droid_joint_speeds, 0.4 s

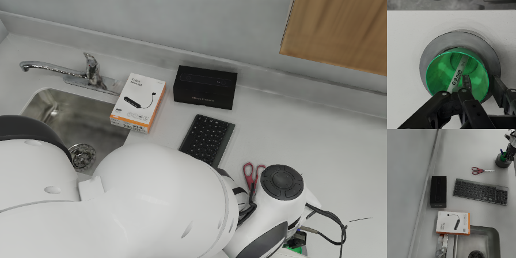R joints -36 12 -12 -143 -11 161 -36, 329 -377 77, 0 -16 -99, 0 99 -16, 28. Camera 81 -245 911, 52 14 -84, 27 -96 0

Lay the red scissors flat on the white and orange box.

[0.00, -0.02, 0.00, 0.00, 0.00, -0.02, 0.00, 0.66]
